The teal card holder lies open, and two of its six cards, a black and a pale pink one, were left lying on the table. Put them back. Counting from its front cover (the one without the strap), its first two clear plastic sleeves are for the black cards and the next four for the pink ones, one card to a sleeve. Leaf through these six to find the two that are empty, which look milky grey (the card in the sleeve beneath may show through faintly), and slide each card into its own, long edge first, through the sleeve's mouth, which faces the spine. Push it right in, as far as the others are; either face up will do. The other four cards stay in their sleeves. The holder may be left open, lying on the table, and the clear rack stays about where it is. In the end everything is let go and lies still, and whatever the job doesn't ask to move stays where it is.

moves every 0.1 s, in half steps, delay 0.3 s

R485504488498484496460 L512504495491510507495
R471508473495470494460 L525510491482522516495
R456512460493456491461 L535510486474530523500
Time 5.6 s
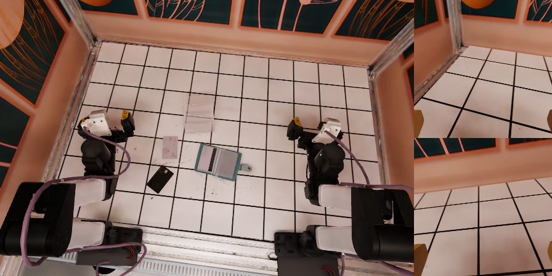C569 R589687340510521597599511487099 L424684344485517597599495516100

R449506457495448488480 L539510486473536527500
R441504458495442486490 L541516488469538529500
R437510454493438487500 L541518490467540530500
R434516451491438487500 L543514489467542530500
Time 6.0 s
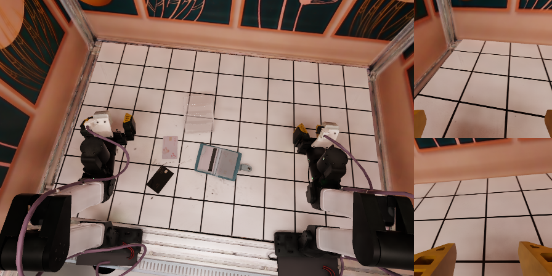C569 R586689336500524597600510498045 L427685342491524597600502508095

R434522447491436487500 L543512487469542529500
R432524445489436487500 L543512485469542529500
R434526443489436489500 L542514483469542529500
R433520441489436489500 L544510483469542529500
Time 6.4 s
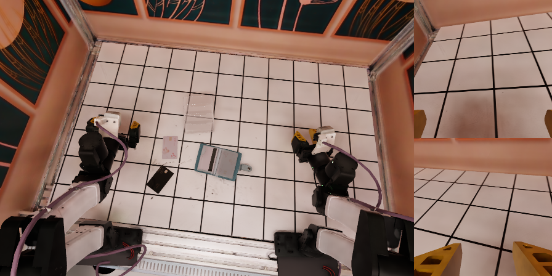C569 R579689331477526594597505523040 L432688339504539592598515489095

R436516444491436489500 L544508481469542529500
R438506448495436488500 L548506479469544527500
R440504448495438490500 L550506477469544527500
R442506444495438490500 L548512475469544527500
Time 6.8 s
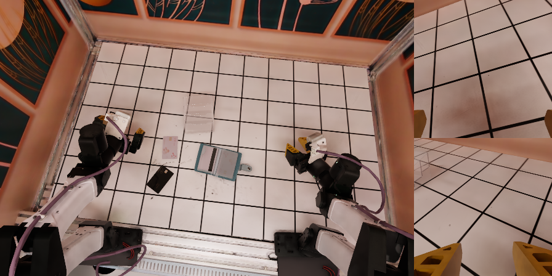C569 R571693323454535582587503548040 L437692337513555583592524470095

R444506442493438493500 L547518473467544528500
R443506440493438493500 L545522471465544528500
R441508436491438495500 L543520469463544528500
R441514432489438495500 L541516470465542528500
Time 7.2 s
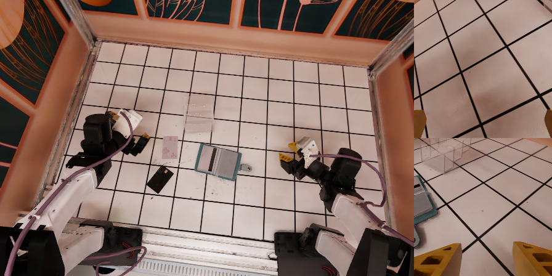C569 R564695317436541565571500570040 L443692335519567571581530450095

R438512430488438497500 L539516468465542528500
R443512436490444499500 L537518466465540528500
R448514441490450501500 L533520466463540530500
R455526454492464503500 L531518467463538530500
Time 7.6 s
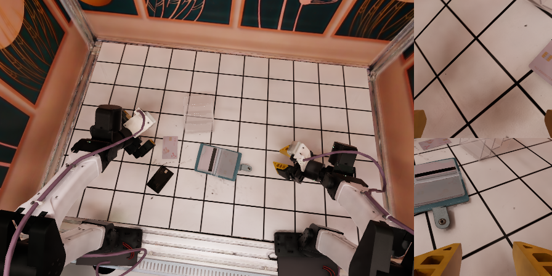C569 R558697311424548544550498587040 L449695333522580555565530430095

R463536470495478507500 L526516465463538532500
R474522481497488506500 L524516463463538532500
R482510486501494506500 L522516461463538532500
R489498491501496506500 L520516460463538532500
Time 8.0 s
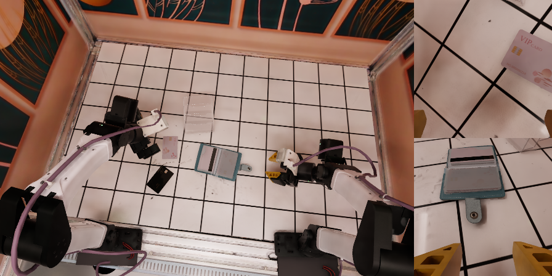C569 R552702304419552525530501595040 L456697330521590537546524415095

R491496489499496506500 L520516458461538532500
R491496487497496506500 L514516458461540532500
R491496487495496507500 L510516459459540534500
R491496487495496507500 L504518459467530528500
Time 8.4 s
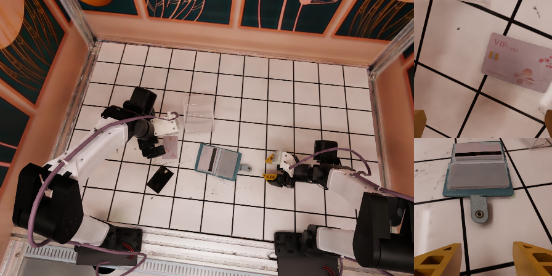C569 R550705304418552523527500596040 L461699329514597521527517405095

R491496489497498506500 L500518460474522521500
R493498489497498506500 L496518460480514516500
R495500490496498504500 L493516469485510512500
R498498496 L493518475487506509500
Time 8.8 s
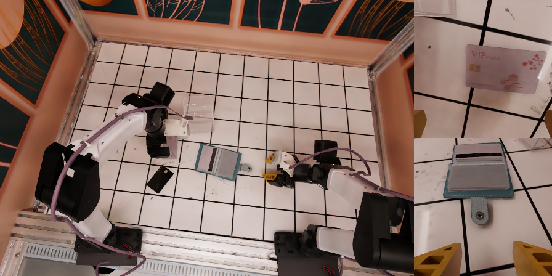C569 R550705304417552523527500596040 L466702327505600507510507401095

L492520477489506509500
L490524477489504509500
L492526477489504507500
L492524479489504507500
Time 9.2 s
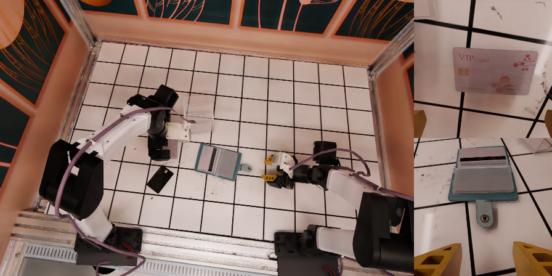C569 R549704302416550522526501597040 L466704325502600504507504400095

L494518483490504505500
L494514485492504505500
L494512485492504505500
L494512483492504505500
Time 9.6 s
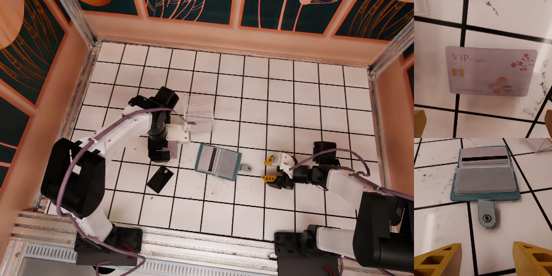C569 R549704302416550521525502597040 L465706324501600503507503400095

L494512483490504505500
L494512485492504505500
L497508486492504505500
L497502488494504503500
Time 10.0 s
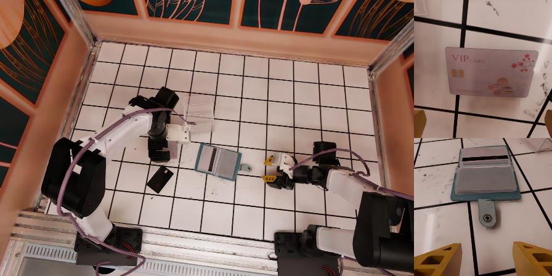C569 R549704302416550521525502597040 L465706324501600502507502400095

L495500490
L495498490
L495498492
L497498494
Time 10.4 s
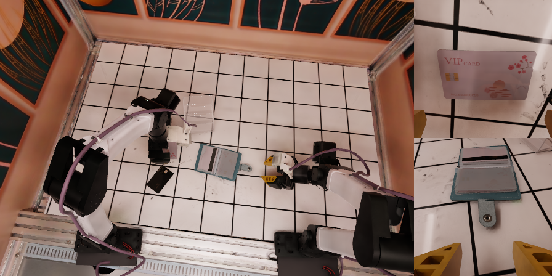C569 R549704302416550521525502597040 L465708324500600501505501400095

L498498496
hold
hold
hold
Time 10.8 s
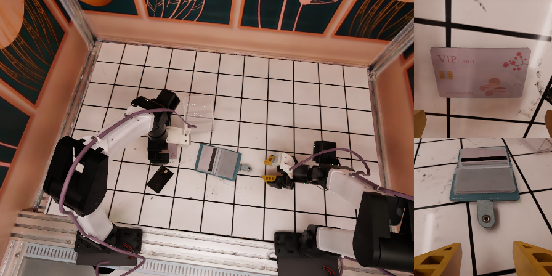C569 R549704302416550521525502597040 L465708322499600499504499400095

hold
L500508504
L499516506504502498500
L499520508
L499524512506504497500
L506518519508504495500
L506520519508502495500
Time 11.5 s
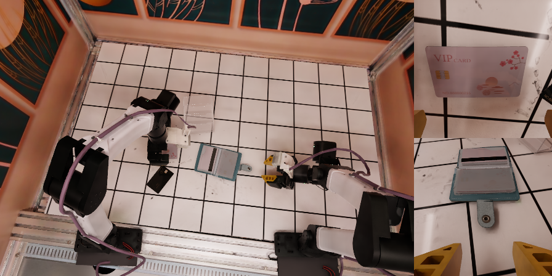C569 R549704302416550521525502597040 L464708321498600498504498400095

L506522519508500495500
L506524517508500495500
L506518517508500495500
L506512519508500495500
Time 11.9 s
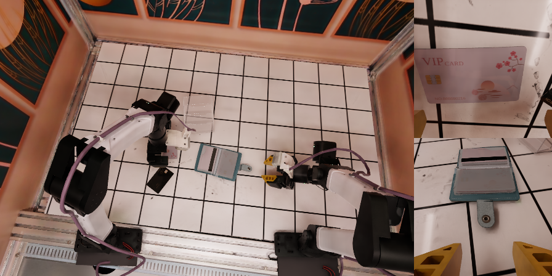C569 R549704302416550521525502597040 L464711321498600497501497400095

L506508519508500495500
L506508519508498495500
L506508517506498495500
L506508517506498495500
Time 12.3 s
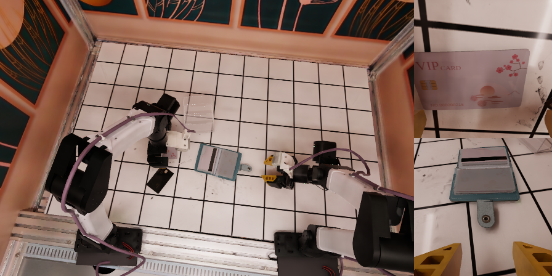C569 R549704302416550521525502597040 L464712321498600498501498400095

L503506514506498497500
L503502510
L501500506
hold
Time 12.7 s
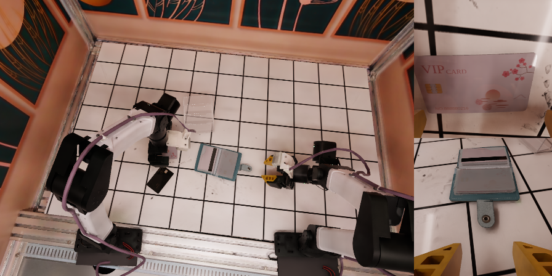C569 R549704302416550521525502597040 L464713322499600499501499400095

hold
hold
hold
hold
